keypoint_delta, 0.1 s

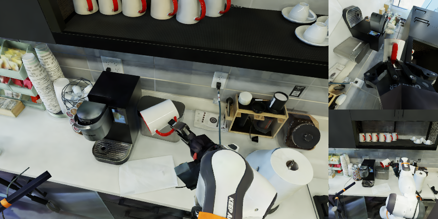R 35 554 407, -58 21 79, -37 -93 -2, 18. Camera 1029, 1 76 65, 100 -1 0

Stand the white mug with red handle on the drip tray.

R466551504480480492504510501
